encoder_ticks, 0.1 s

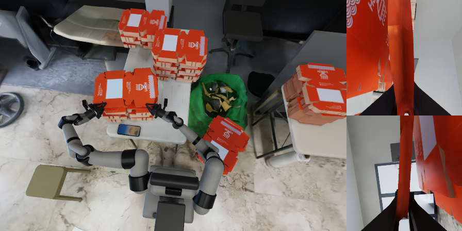R joints -22 10 -49 -100 122 10 10, 468 219 245, 43 90 1, -9 5 -99, 10. L joints -25 80 -21 -55 125 75 -50, 436 490 260, 78 -62 -12, 12 -4 99, 10. Camera -35 14 1244, 41 2 -91, 10 -99 2
1799,2156,1493,905,3435,2156,2167,10,1762,2963,1810,1422,3471,2900,1475,10

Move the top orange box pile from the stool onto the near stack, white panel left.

1790,2159,1480,904,3449,2165,2173,40,1728,2941,1787,1457,3435,2898,1462,0
